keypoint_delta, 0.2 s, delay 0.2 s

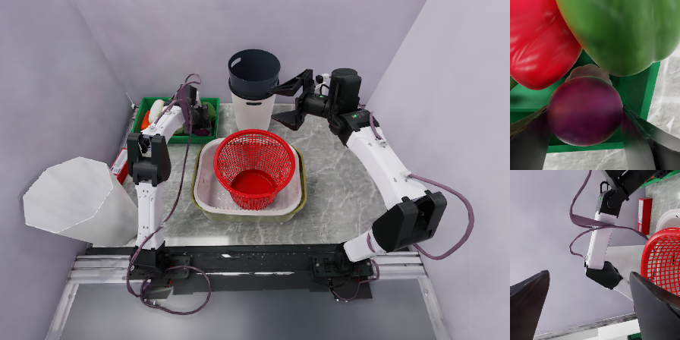R 67 473 505, -82 22 53, 18 98 -13, 86. L -219 801 683, 9 84 53, 98 -18 11, 67. Camera 864, 2 86 51, 100 -2 0

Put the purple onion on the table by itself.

R500500500501505500499496500 L525408458491464530569451560
